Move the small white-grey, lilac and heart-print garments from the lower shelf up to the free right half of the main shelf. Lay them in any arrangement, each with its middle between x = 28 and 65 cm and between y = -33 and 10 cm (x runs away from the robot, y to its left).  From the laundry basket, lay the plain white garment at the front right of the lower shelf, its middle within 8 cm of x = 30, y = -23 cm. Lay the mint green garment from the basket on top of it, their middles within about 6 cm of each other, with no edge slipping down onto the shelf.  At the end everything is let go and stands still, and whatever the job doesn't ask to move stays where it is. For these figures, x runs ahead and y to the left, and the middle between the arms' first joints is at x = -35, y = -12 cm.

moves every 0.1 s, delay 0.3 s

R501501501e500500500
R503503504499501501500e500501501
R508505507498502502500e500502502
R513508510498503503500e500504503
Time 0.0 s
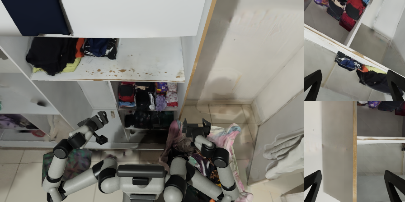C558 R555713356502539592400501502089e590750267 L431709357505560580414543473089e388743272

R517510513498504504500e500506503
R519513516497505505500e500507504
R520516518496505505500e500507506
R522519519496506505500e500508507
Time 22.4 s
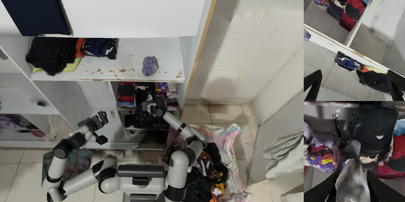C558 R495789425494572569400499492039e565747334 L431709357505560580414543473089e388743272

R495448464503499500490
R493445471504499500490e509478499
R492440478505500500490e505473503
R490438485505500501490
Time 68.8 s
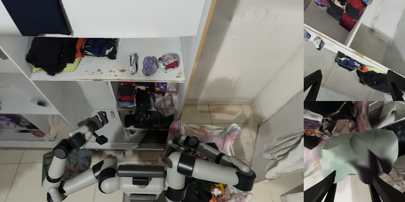C558 R546794356502596529411488545044e591696283 L431709357505560580414543473089e388743272

R470478564508500499490
R468479567509498501490
R475492562505499500490
R476495561503499500490
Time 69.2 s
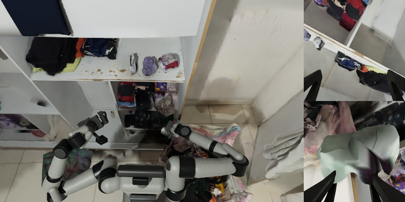C558 R534786376502593537414483548044e590702298 L431709357505560580414543473089e388743272

R477497561503498500490
R480499559503497501490
R491505559503498500490
R498508562503499500490
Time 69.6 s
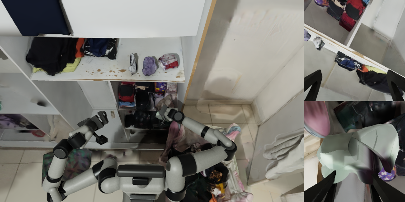C558 R526780403503590544413480545044e585710317 L431709357505560580414543473089e388743272

R500514557e472531530
R499518552502498501490e469531528
R498529535
R498536522
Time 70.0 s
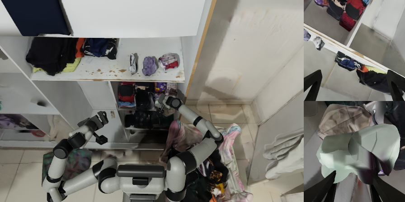C558 R526781427504588548412480543044e575719330 L431709357505560580414543473089e388743272

R497537511
R496533507
R497530503
R498529502
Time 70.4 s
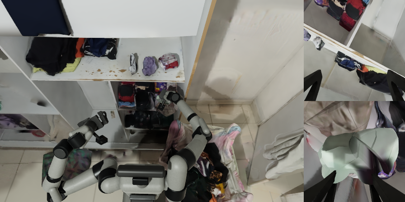C558 R528791440504587549411480542044e566728338 L431709357505560580414543473089e388743272

R498521502
R498514501
R497506502501500502528
R498503502501500501528
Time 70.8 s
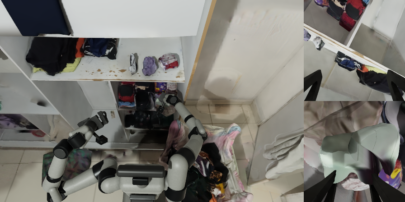C558 R527802441503587549411480541044e562733340 L431709357505560580414543473089e388743272

R499502501501500501526
R500501501501500501508
hold
R499502501
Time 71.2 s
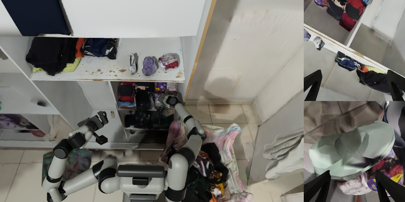C558 R527805441502587549411479541066e561735340 L431709357505560580414543473089e388743272

hold
hold
hold
hold
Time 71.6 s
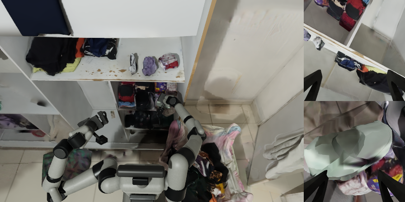C558 R527805441502587549411479541070e561735340 L431709357505560580414543473089e388743272

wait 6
R500492498
R499485497
R498473489
R499464483501500498500
R499461473501499498500
R501464467501499497500
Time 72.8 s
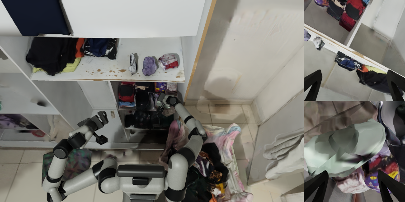C558 R525802440500587549412477541070e564733339 L431709357505560580414543473089e388743272

R504471467501499497500
R504475471e523485480
R504484480501501498500e515492486
R503491487
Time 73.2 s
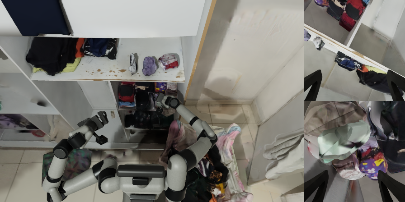C558 R522787430500586552410477538070e573726333 L431709357505560580414543473089e388743272

R504499494
R505501496
R501502497
R501502497
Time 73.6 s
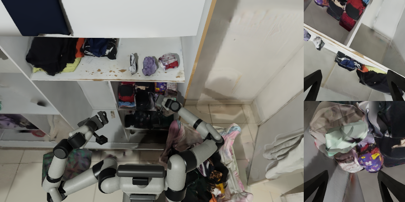C558 R523781424501584554410477537070e578722328 L431709357505560580414543473089e388743272

R501502497
R501502497
R500501498
hold
hold
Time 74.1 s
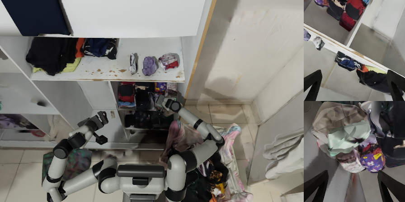C558 R523781423501585553410478538070e579722328 L431709357505560580414543473089e388743272

hold
hold
hold
hold
